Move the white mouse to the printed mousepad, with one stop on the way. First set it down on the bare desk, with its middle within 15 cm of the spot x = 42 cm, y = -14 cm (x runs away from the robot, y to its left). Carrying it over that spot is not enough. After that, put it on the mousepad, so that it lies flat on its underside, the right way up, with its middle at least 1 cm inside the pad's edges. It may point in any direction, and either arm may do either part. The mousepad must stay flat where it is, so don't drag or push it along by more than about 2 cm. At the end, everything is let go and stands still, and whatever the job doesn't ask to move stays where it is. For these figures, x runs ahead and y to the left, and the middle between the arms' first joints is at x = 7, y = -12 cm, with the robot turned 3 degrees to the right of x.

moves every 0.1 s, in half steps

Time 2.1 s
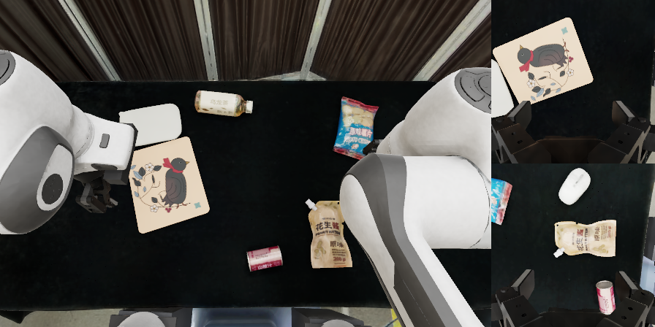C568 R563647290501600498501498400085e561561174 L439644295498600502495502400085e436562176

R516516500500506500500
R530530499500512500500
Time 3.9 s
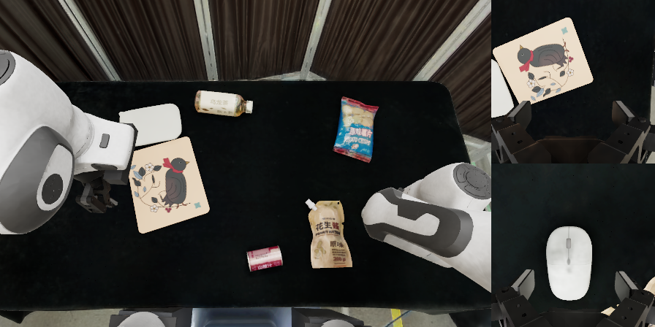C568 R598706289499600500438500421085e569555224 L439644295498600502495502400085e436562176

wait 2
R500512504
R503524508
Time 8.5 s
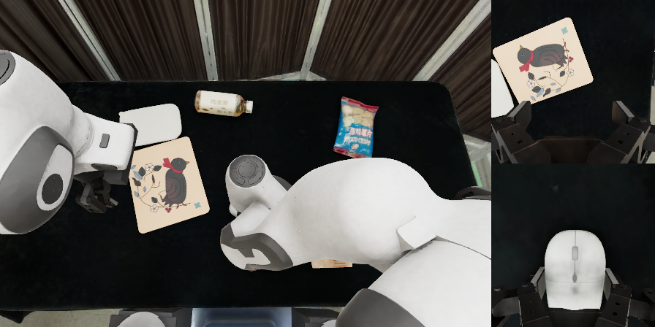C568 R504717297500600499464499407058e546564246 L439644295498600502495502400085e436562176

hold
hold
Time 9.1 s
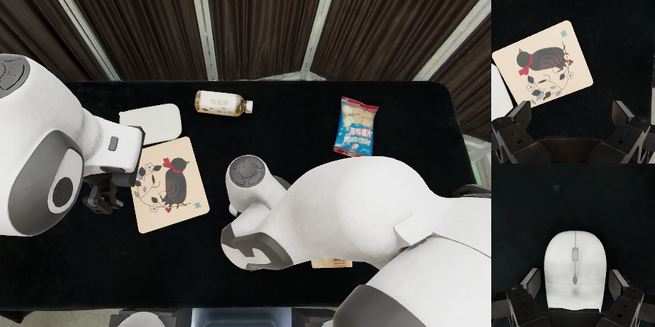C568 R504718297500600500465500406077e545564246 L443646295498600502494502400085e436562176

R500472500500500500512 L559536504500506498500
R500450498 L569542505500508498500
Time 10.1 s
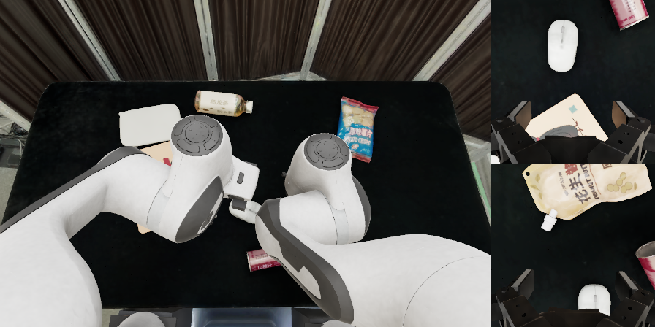C568 R537691296500600500464500407085e557553210 L488680296500600501474501404085e442554207

R610490491 L579590506498512500500
R594492492 L575596506500512500500
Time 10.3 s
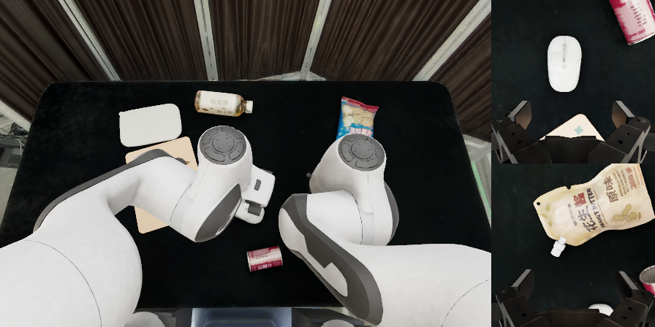C568 R548690295499600500464500407085e559553206 L496689296500600500469500405085e446554219

R562496494 L555592508500510500500
R546496495 L537584506500508500500
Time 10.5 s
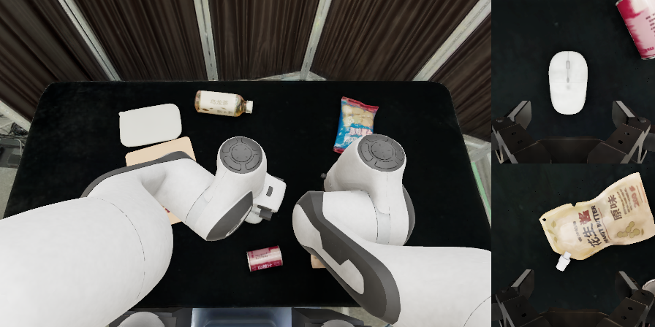C568 R554690295499600500465500407085e559553205 L501699296500600500466500406085e449556230

R520498496 L515560507
R508498497 L509540507502502500500
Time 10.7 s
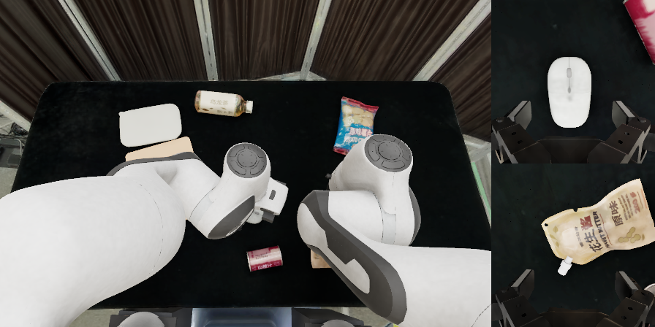C568 R556690294499600500465500406085e560553205 L503704297500600500464500407085e451558237

L500518504
L500506502
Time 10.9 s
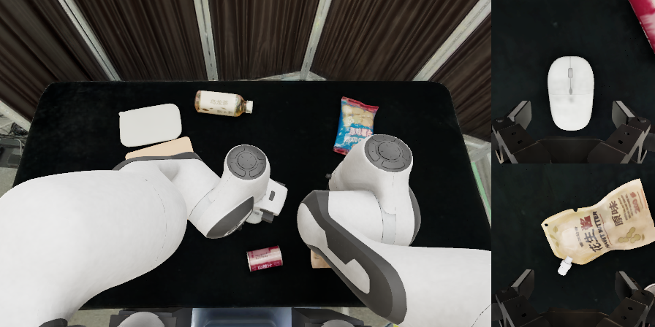C568 R556690294500600500465500406085e560553205 L503706297500600500464500407085e451559239

hold
hold
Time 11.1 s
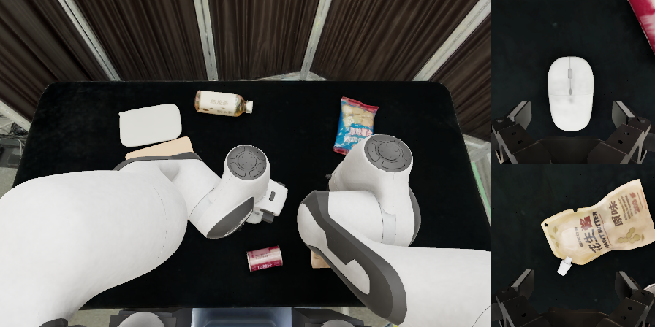C568 R556690294500600500465500406085e560553204 L503706297500600500464500407085e451559239

hold
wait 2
L500512500
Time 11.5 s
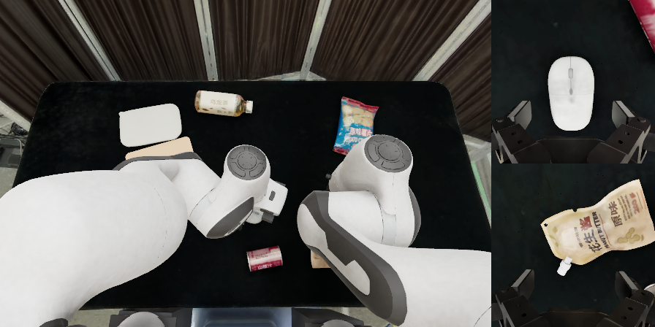C568 R556690294500600500465500406085e560553204 L503706297500600501464500407085e452559239

L498526502
L500544502500498498500
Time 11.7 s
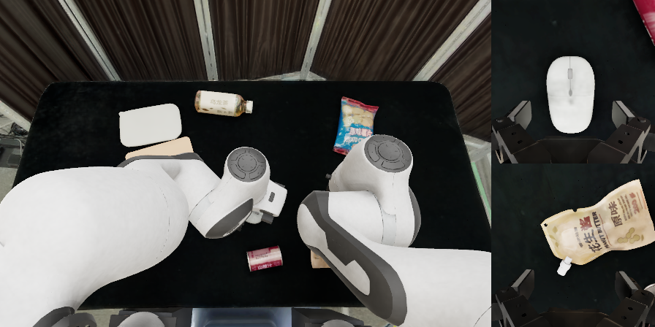C568 R556690294500600500465500406085e560553204 L503708297499600501464500407085e452559240

L500550502500496498500
L502542502
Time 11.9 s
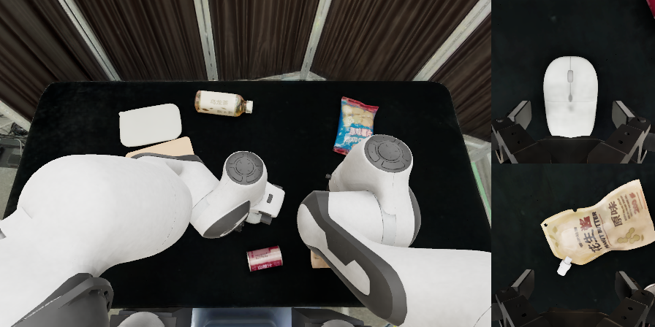C568 R556690294500600500465500406085e560553204 L502714297500600500466501406085e453562246

L502532502
L502520504
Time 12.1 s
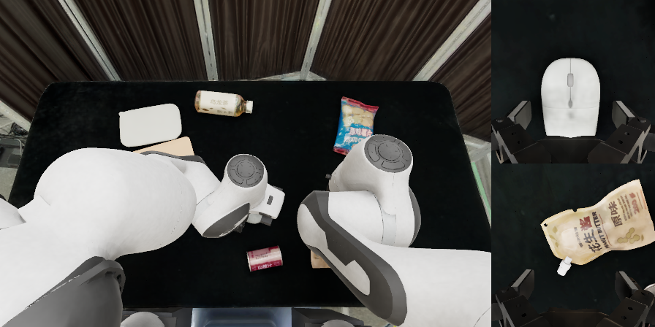C568 R556690294500600500465500406085e560553204 L503717297500600501466501406085e454564248

L500516502
L500508500
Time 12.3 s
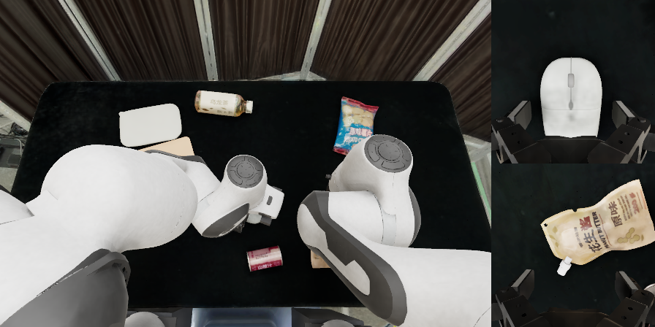C568 R556690294500600500465500406085e560553204 L503718297500600501466501406085e455564250

L502504500
hold
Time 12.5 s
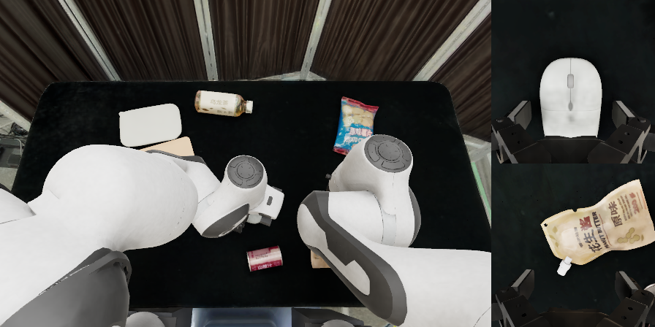C568 R556690294500600500465500406085e560553204 L503718297500600501466501406085e455564250

hold
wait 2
L500502500500500500460
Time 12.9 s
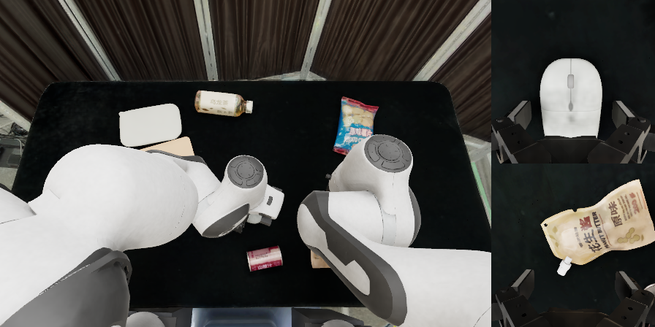C568 R556690294500600500465500406085e560553204 L503718297500600501466501406083e455564250

L500502500500500500460
L500500500500500500460
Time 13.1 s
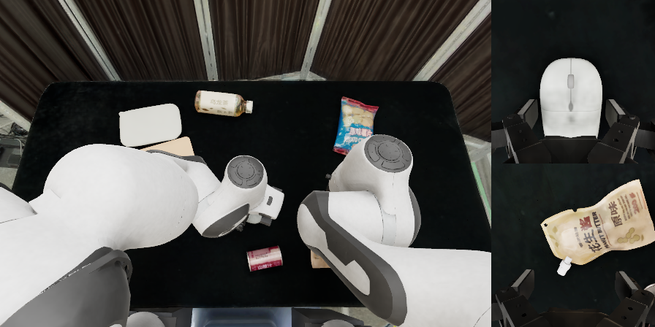C568 R556690294500600500465500406085e560553204 L503718297500600501466501406067e455565250

L500500500500500500460
L500500500500500500460
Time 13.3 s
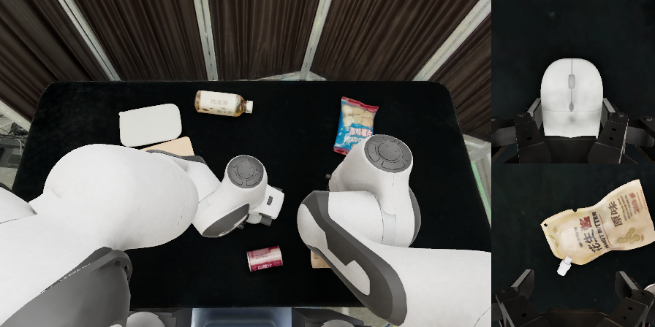C568 R556690294500600500465500406085e560553204 L503718297500600501466501406057e455565250

L500502500498500500460
L500486500498500500460
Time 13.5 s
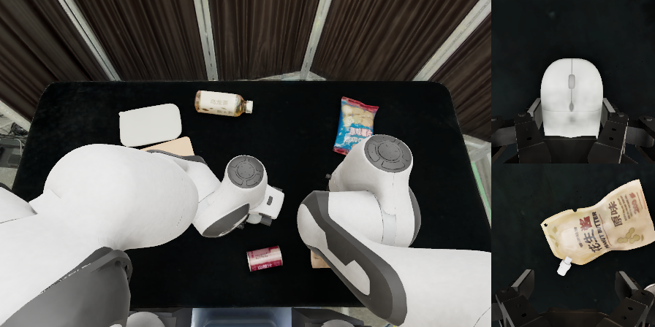C568 R556690294500600500465500406085e560553204 L503718297500600500466500406057e455564250

L498472500500500500460
L475454509
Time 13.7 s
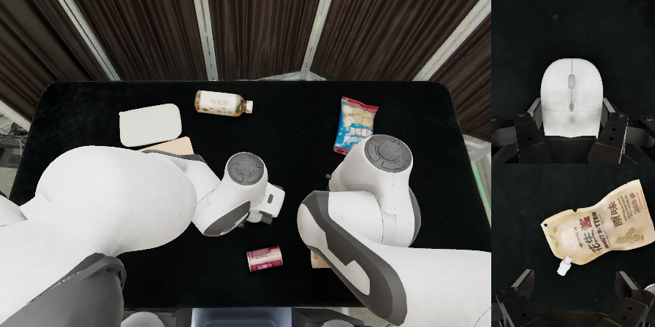C568 R556690294500600500465500406085e560553204 L503715298500600501466501406057e454563247

L453448511
L416462525
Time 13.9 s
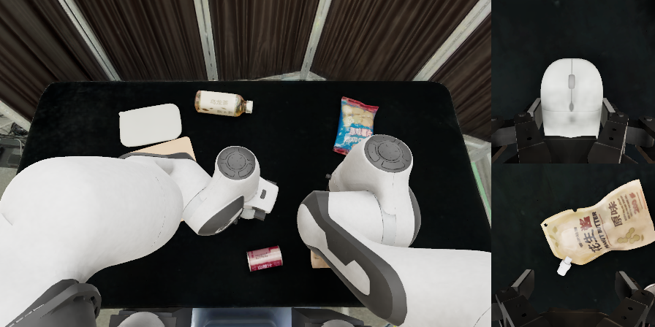C568 R556690294500600500465500406085e560553204 L496710300500600501466501406057e450560243

L397476533
L387490536
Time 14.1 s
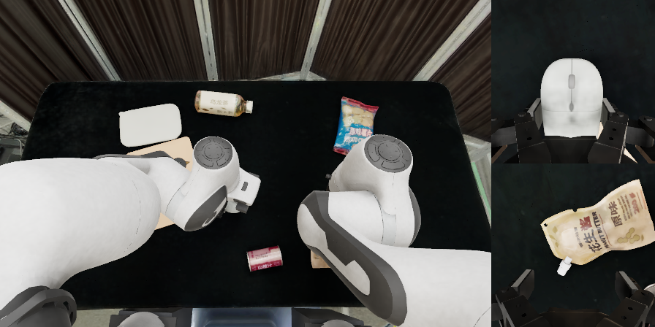C568 R556690294500600500465500406085e560553204 L488709303500600501466501406057e448559241

L389494536
L393496535
